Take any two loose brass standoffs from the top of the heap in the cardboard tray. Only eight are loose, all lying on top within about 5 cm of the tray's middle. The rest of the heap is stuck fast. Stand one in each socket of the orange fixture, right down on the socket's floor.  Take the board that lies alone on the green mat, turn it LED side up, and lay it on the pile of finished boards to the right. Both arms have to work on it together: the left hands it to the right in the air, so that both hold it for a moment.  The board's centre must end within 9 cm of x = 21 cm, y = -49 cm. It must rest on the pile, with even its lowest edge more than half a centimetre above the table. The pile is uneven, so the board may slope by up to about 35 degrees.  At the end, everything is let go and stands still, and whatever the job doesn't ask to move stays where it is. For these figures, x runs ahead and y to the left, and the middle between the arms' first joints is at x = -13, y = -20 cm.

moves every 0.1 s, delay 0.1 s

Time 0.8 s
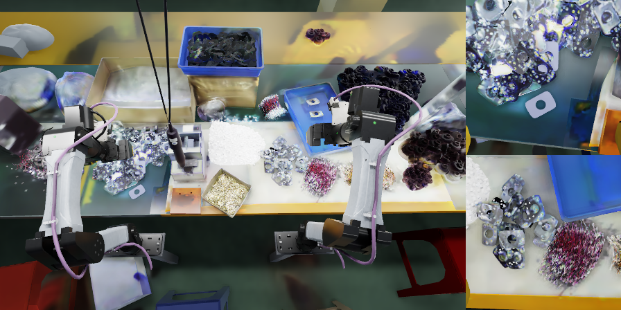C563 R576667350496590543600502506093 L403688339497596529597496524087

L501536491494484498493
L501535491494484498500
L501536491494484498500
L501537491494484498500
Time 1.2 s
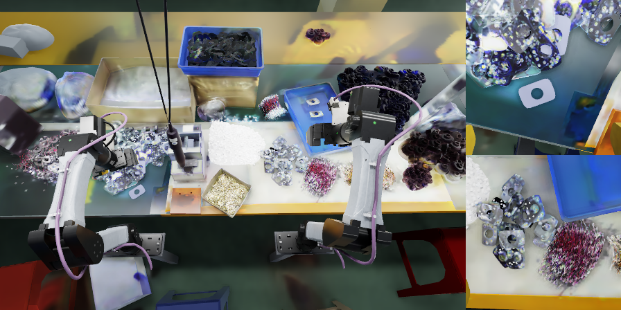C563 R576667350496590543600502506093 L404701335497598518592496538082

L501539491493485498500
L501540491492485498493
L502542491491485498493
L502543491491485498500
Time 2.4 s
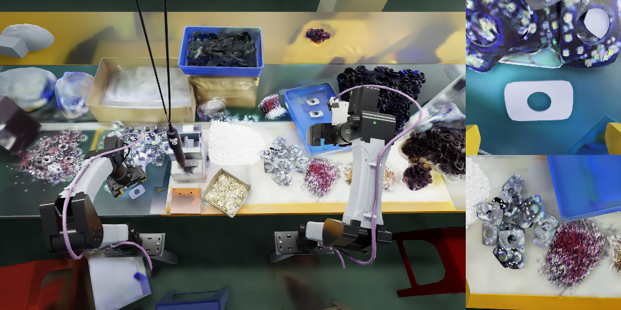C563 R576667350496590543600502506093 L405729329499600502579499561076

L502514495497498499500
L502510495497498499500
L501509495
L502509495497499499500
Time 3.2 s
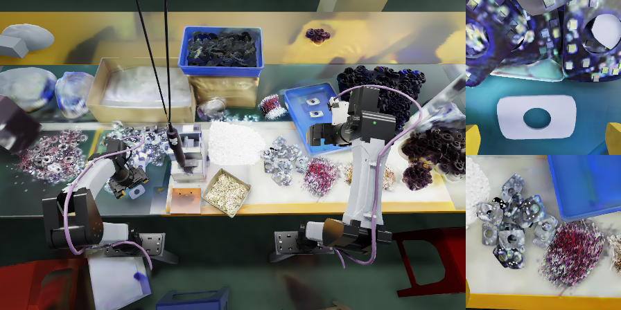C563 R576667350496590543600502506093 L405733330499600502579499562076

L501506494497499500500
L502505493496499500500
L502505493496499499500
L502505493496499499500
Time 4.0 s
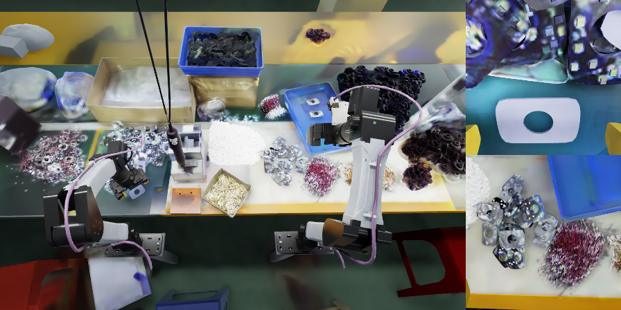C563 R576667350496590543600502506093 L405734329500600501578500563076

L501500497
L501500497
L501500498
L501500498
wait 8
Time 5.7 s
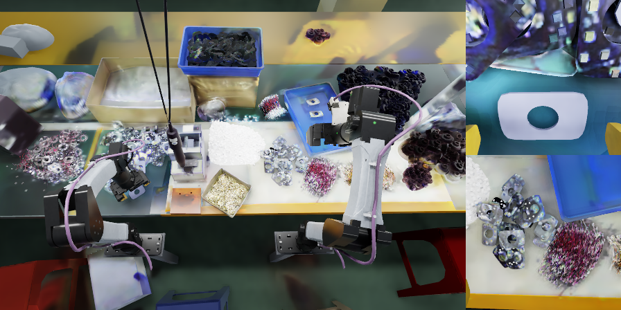C563 R576667350496590543600502506093 L406736325500600496578502563076

L499502509505500501500
L499502511506500501500
L499502512506500501500
L498502512506500501500
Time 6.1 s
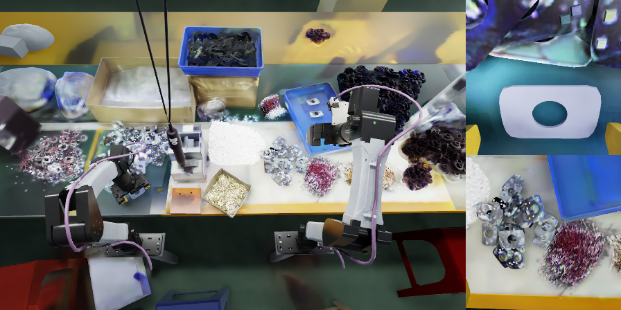C563 R576667350496590543600502506093 L406737325500600496578502562076

L498501512506500501500
L498500511506500501500
L498500511505500501500
L498500511505500501500
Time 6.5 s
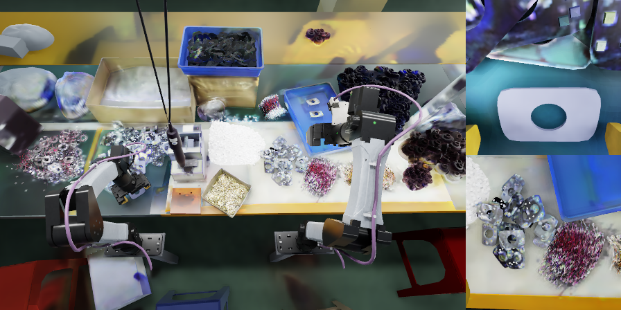C563 R576667350496590543600502506093 L406738325500600498578502562076

L498499510505500500500
L499499507503500500500
L499499504
L499499502
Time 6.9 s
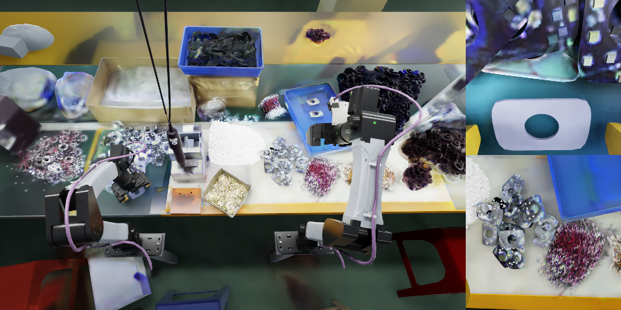C563 R576667350496590543600502506093 L406738327500600501578500562076

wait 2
L500501500
L500502499499500500500
L501503498498500500500
L501505497497500500500
L500504497
L500503497
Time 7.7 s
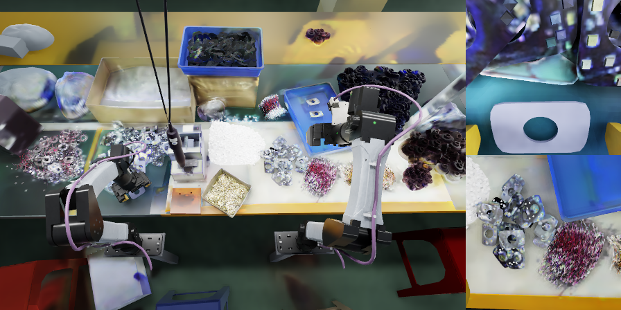C563 R576667350496590543600502506093 L406738327500600500578500562076

L500502498
L500502498
L500502498
L500502498
L500502498
L500501498
L500501498
L500501498499500500474
L499501499499500500474
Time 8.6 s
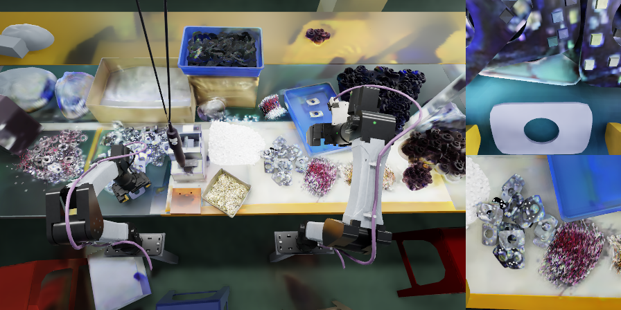C563 R576667350496590543600502506093 L406738327500600499578500562062

L499501498499500500486
L499501498499500500490
L500501498499500500490
L500501498499500500490
L500501498
L500501498
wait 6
R494502497499499504500 L500493498
R488504495498498508500 L500486498
R477508490496497515500 L502473498500502499490
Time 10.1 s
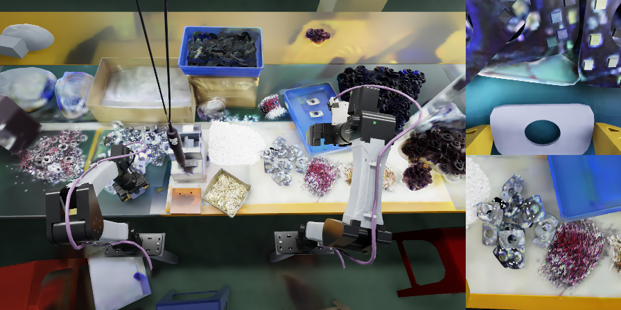C563 R574667350493590543600505507093 L406738327500600498578501562060

R467511484494495521500 L504461499502503499490
R460513479493494525500 L511457501508507497490
R456511476493495528500 L518460499512511495490
R454508474493495529494 L527468495514515492490
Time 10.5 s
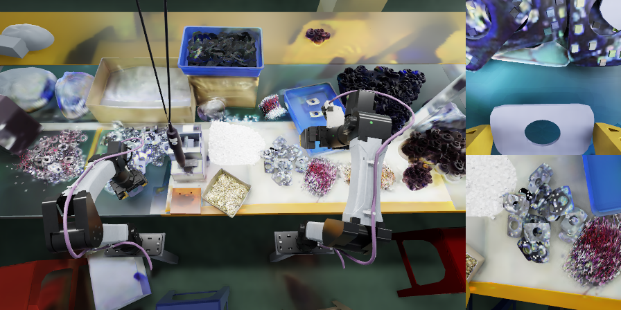C563 R565673346472590535596525512092 L408728327501600506581496558060

R453505473494495530494 L531474494516518490490
R452504473494495531495 L534479492516519489490
R452504473493495531500 L535481492516520488490
R452502474493495532500 L536480495518521488490
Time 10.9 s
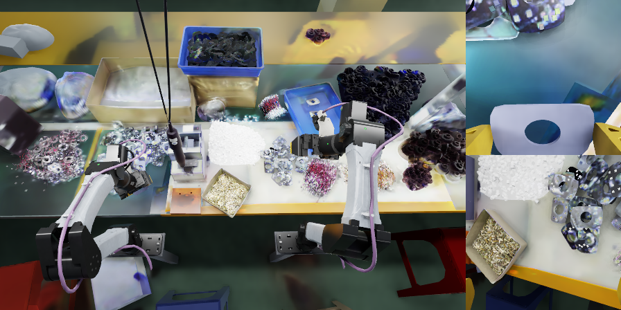C563 R554678339449582526586550512087 L417723326511597520589481541060

R452501476494495532500 L535480496519521488490
R452500477494494532500 L536480497520521488490
R452498479496494532500 L536479500521521488490
R454496480496495532495 L537477503523521487490
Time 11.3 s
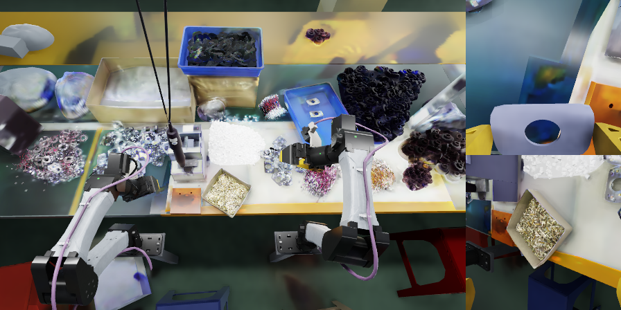C563 R542683332428568515569572510086 L426720322525592530593468520060

R454496481496495532495 L537475505524521487490
R455495482496495532495 L537474506525521487490
R456494482496495532500 L538473506526521486490
R458493483496496532500 L538472506526521486490
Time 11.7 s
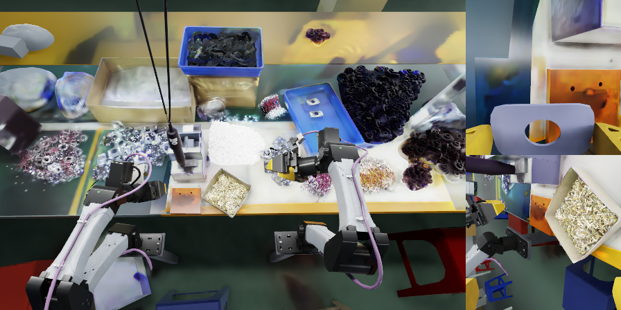C563 R529687325412548507548587507080 L435716321540583539591458497060

R459492484496496532500 L539470506527521486490
R460490486496495533500 L539468506527521486490
R461489488496495533500 L539467506528521485490
R460485491497495531495 L538465506528521485490
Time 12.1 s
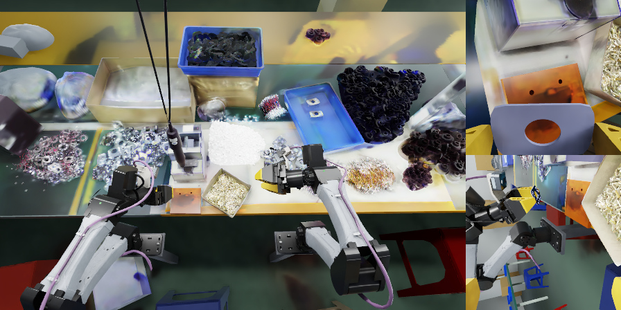C563 R518692319403525502525597500079 L445713321555571545584453472060

R458481493498494529495 L539463506528521484490
R450479492500494525500 L539462505529521484490
R443478490501495522500 L539460504530521484490
R452478492502497518500 L530463505525516486490
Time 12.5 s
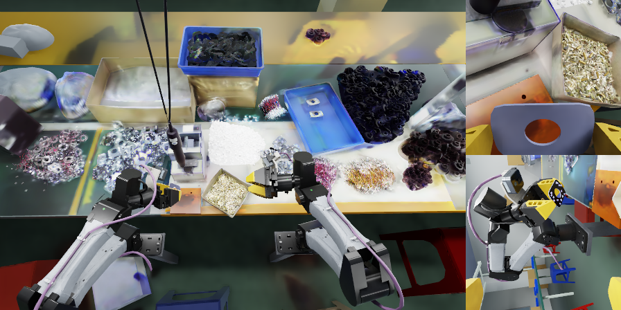C563 R510693317401513496513599497076 L453710320567560544574452453060

R457476496503501515500 L530460504526516485490
R465474503504504512500 L532459503527518484490
R480472509506506510500 L537459499529521484490
R491478511505506508500 L538458499530522483490
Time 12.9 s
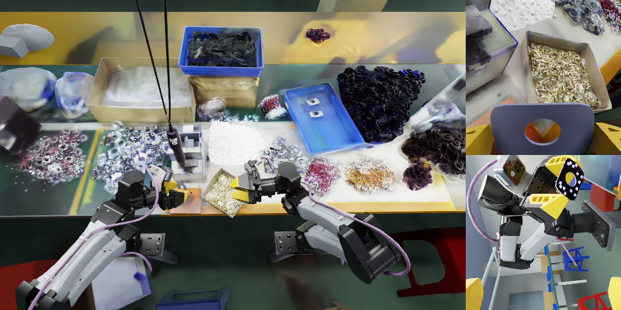C563 R498692314400505493505600495076 L461706320579546541560455433060

R497482509505505506500 L539456499530522483490
R498485506504503504500 L538455498531522482490
R498488504503502503500 L538452496532522481490
R498489503503502503500 L537451495532522480490
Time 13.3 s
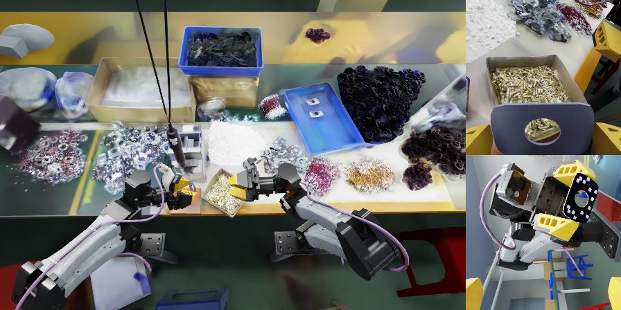C563 R497690315400503496503600496076 L471703320589533531542463417060

R498489502503501503500 L536449494532522480490
R498490502503501502500 L533449493532521480490
R499492501 L525452493528517481490
R499494501 L521452493527515482490
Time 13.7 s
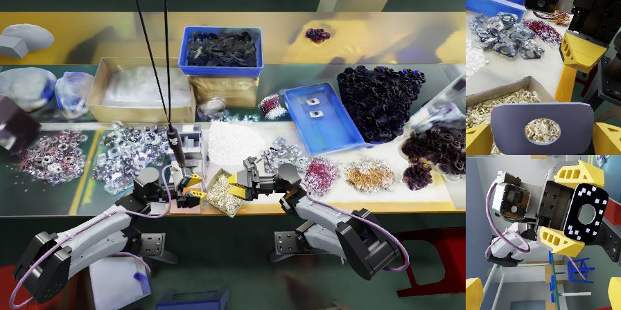C563 R497689316400501497501600497076 L479701320595523520527471408060

R500497500 L518452493525514483490
L517457492523513485490
L516459493521512486490
L514458494520510486490
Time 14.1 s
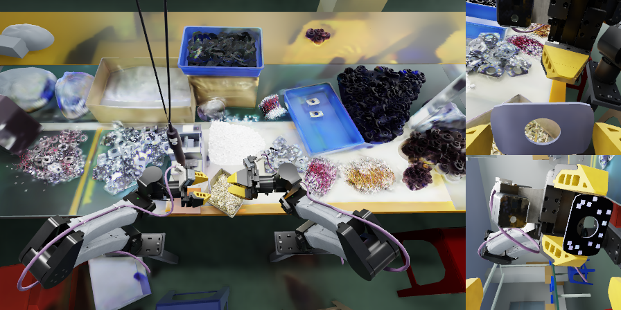C563 R497688316400501497501600498076 L484698319598515513516480403060

L514457496520510486490
L513458496519509486490
L514459496519509487490
L511461495517508488490
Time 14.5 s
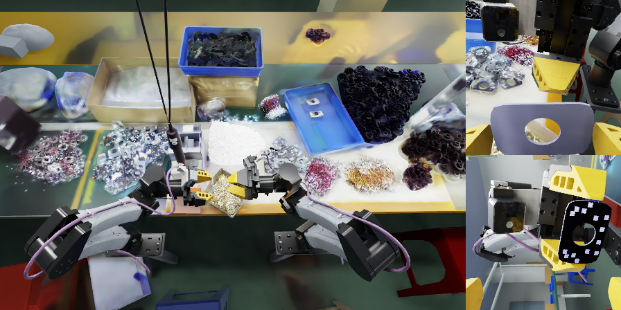C563 R497688316400501497501600498076 L487696318599511508509486401060

L509463496516507488490
L506466496514505489490
L505469497513504490490
L504469497512504491490
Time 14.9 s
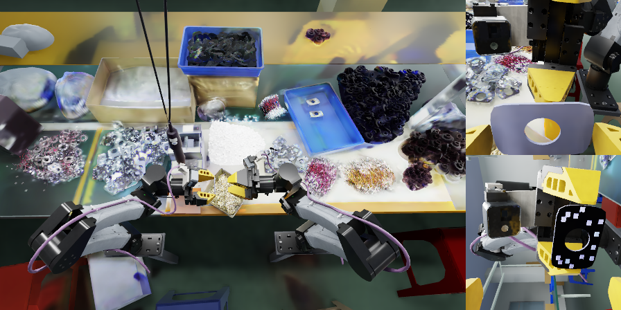C563 R497688316400501497501600498076 L488694318600508506507490401060

L504470497511504492490
L503474497510503493490
L502480497508502494490
L500487498505501496490
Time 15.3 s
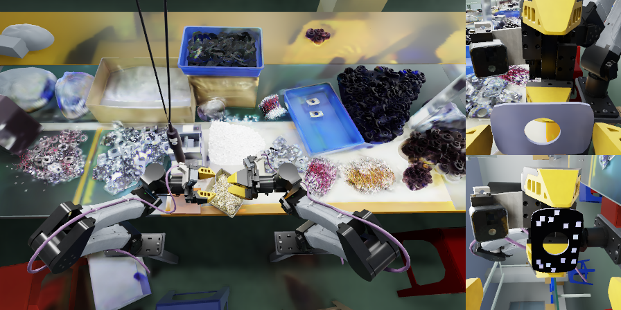C563 R497688316400501497501600498076 L489688318600502503503497400060

L500493499502500498490
L499496500
hold
hold
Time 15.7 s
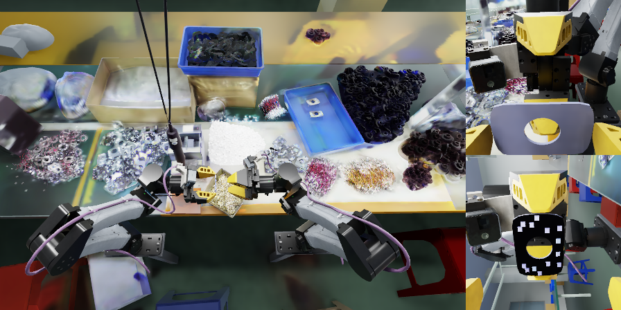C563 R497688316400501497501600498076 L488686317600500503503500400060

L500503502
L500504502
L500504502
L500504502
L500504502
L500503501
L500503502
L500503502
L500503501
L501503501
L500503501
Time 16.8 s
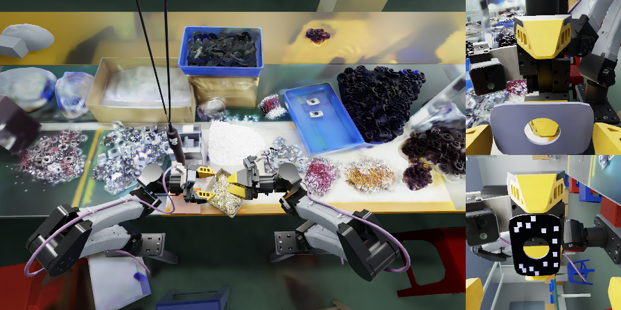C563 R497688316400501497501600498076 L489686317600500503503500400060

L500502501
L500502501
hold
hold
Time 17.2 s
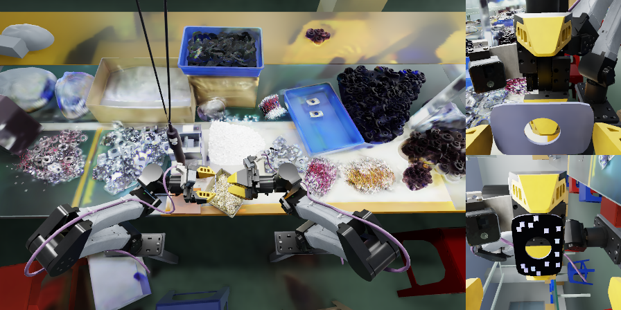C563 R497688316400501497501600498077 L489686317600501503503499400060

R493499500500500500506
R487498501500500500506
R482498502
R482501506
R484503507499503500500
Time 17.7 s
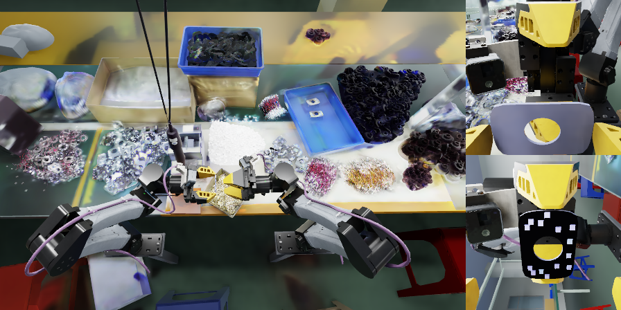C563 R492687314400501493501600498081 L489687317600501503503499400060

R488502508500503500500
R490500508500503501500
R490498507501503501500
R490497506501503501500
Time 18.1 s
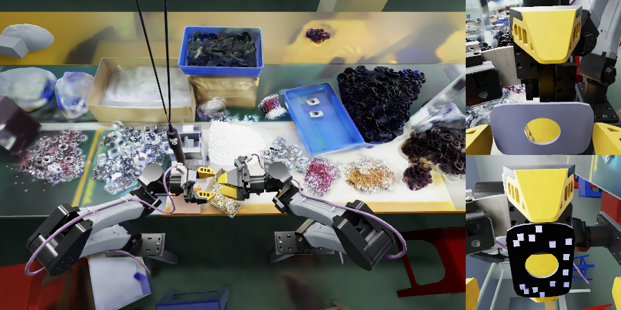C563 R489687315400502494502600497081 L489687317600501503503499400060

R491498505501503501500
R492500506501503501500
R492502506
R494501506
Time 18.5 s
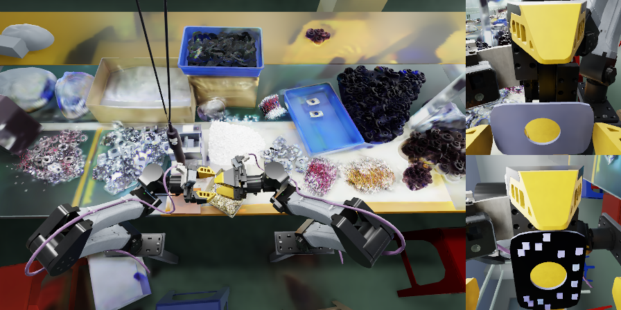C563 R487687315400502494502600497081 L489687317600501503503499400060

R496499505501503501500
R498498505501502502500
R498499505
R498499504
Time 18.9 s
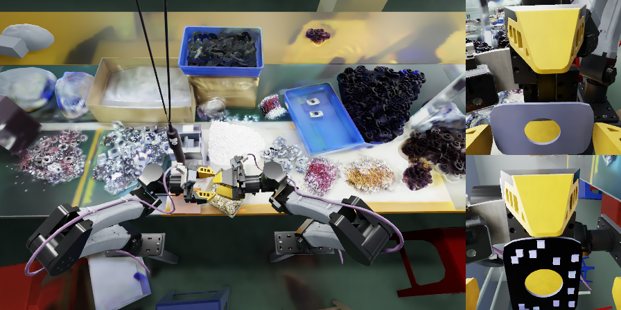C563 R486687315400502495502600497081 L489687317600501503503499400060

R498499504
R499499503
R500498502
hold
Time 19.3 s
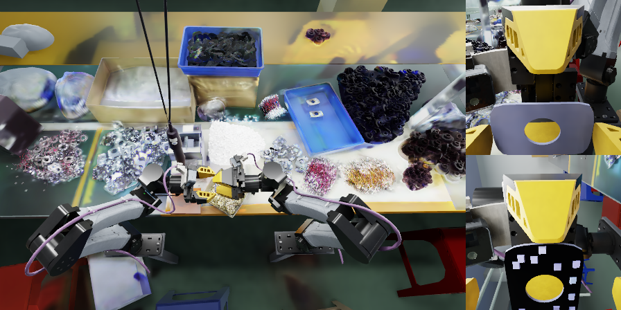C563 R486687316400501496501600499081 L489687317600501503503499400060

hold
hold
hold
R500502500
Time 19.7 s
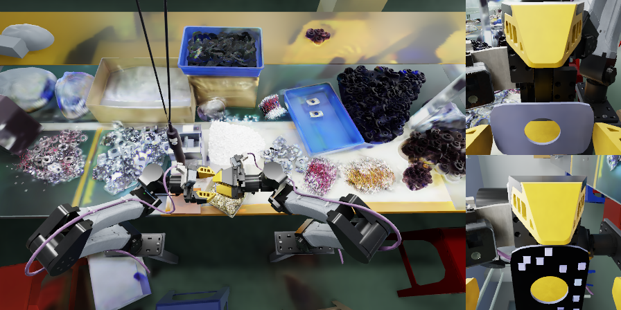C563 R486686316400500496500600499081 L489687317600501503503499400060

hold
hold
hold
R500501500500500499460
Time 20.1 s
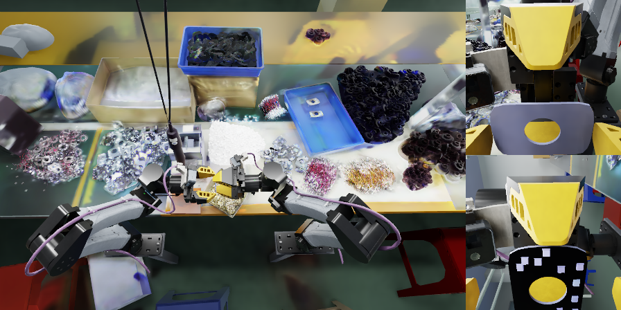C563 R486687316400501496501600498081 L489687317600501503503499400060

R500501500500500499460
R500501500500500499466
R500500500500500500487
R500500500500500500488
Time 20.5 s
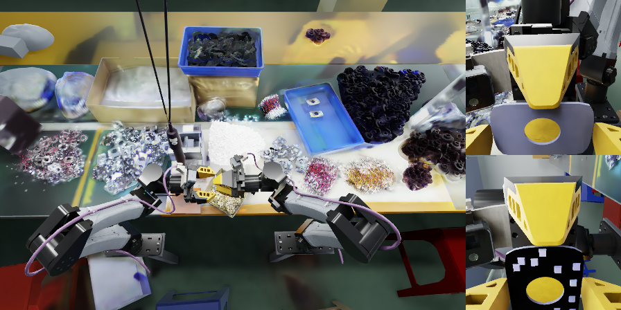C563 R486687316400501496501600498041 L489686317600501503503499400060

R500500500500500500489
R500500500500500500489
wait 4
L500501500500500500517
L500501500500500500517
L500500500500500500513
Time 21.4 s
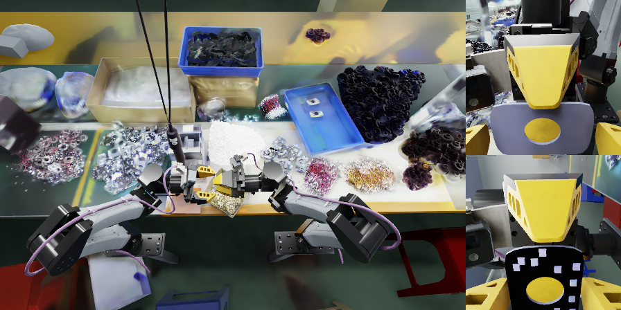C563 R486687316400501496501600498041 L489687317600501503503499400075

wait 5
R507500500 L494500500
R515500500 L488500500
R528501500500500498490 L484500499
R539503499500499497490 L481500497
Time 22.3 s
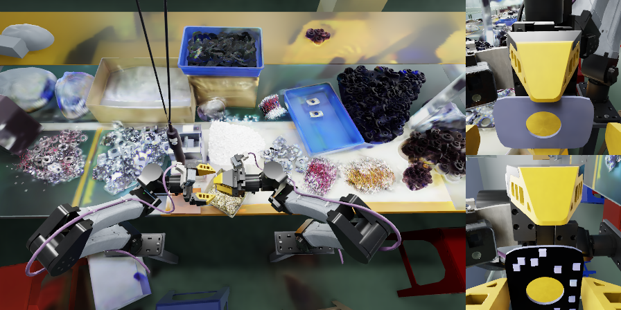C563 R490685319400500500500600499041 L486686319600500505505500400076

R541512500499498490490 L487504495499502504500
R538522502497495483490 L494509495497501508500
R534530506495494477490 L499517496496499515489
R532528509496493474490 L501520500496497519489
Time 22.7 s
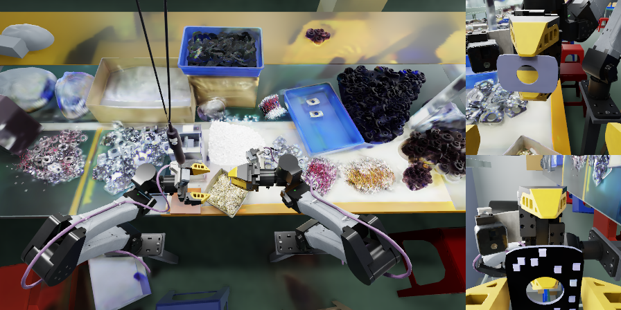C563 R501686326401513504513599501041 L484688318600506506506498400069

R532530507495493473490 L502520504496494522486
R533536504493493471490 L503524505495493525492
R535541502490493471490 L502529505495492527488
R536539501490494471490 L500529505495491528491
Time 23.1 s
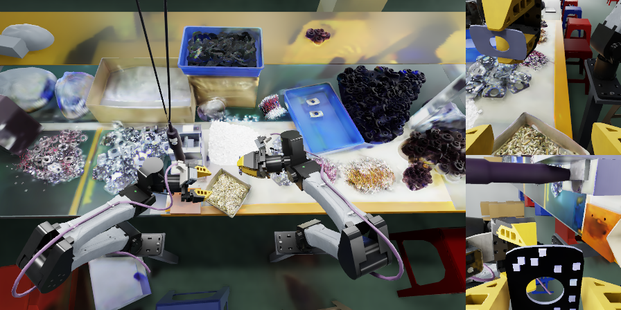C563 R508690335407536503536593503041 L485691320597524511512496401055

R537535501492495471490 L498530505495491528487
R537531502493495471490 L498530506495491528492
R537529503493496472490 L497531506495491529488
R537528505493496472490 L497530505496491529492
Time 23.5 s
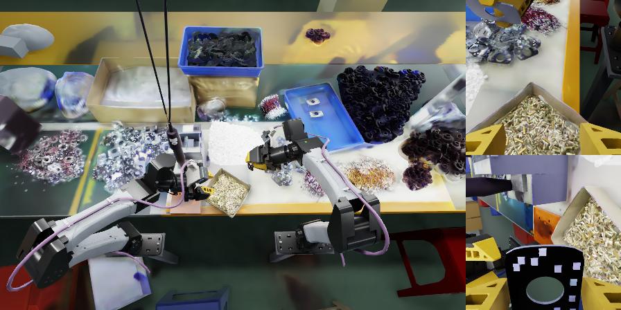C563 R519698343423563502563577503041 L487699322585550517522494403037

R538528506493497472490 L496527505496491528488
R538526507493498472490 L495526506496491528492
R539525508493499472490 L494525506496491527488
R540524509492499472490 L494524505496491527492
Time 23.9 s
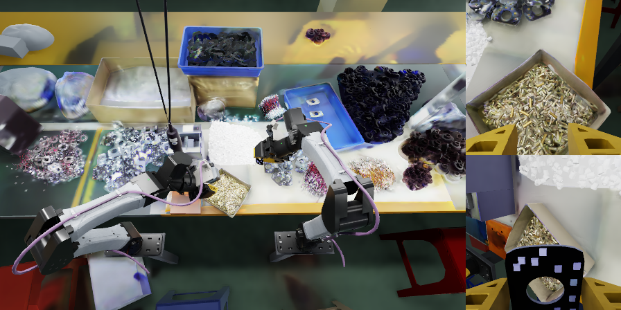C563 R528704351442582503582558505041 L488705324569570520531497405022

R540524510492499471490 L493520503496492523492
R541524510491500471490 L493516502497493519495
R541524508491500471490 L492510501497495513500
R542523508491500471490 L493506500498497509500
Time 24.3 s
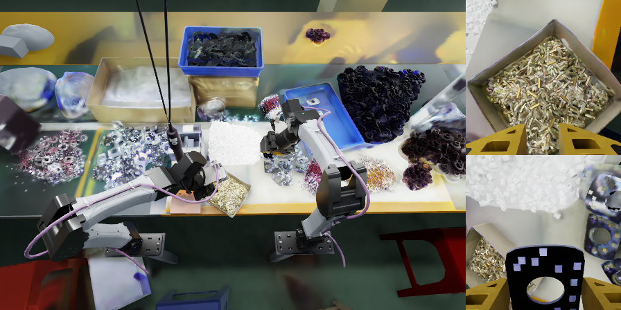C563 R536708359463593504593537504041 L487709325556580522536500407016

R540523506491500472490 L495503499498498505500
R537521504492500475490 L497501498499499504500
R531518499492500479490 L498500498499500503500
R525518495492500484490 L499500498
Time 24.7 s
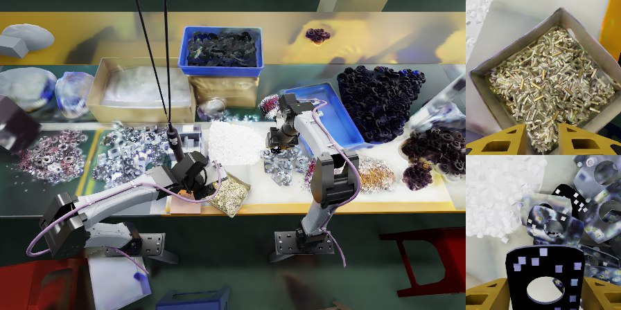C563 R546714366487599505599512503041 L486710325553582522537500407016

R520518493492500488490 L499500498
R516518491492500490490 L500500498
R512517492492499492490 L499501498
R510515492493499494490
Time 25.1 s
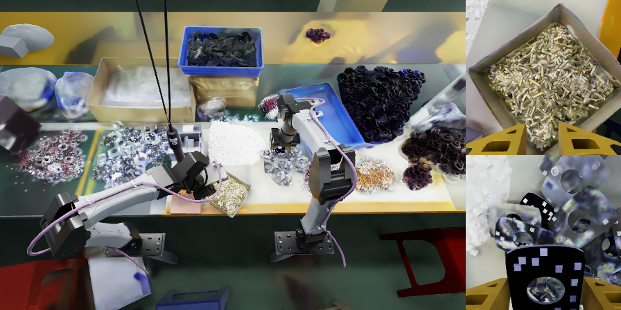C563 R549717367496600503600504502041 L486710324552583521537500407016

R508515492493499496490
R506515491494499497490
R505516490494499498490
R505518489494500498490
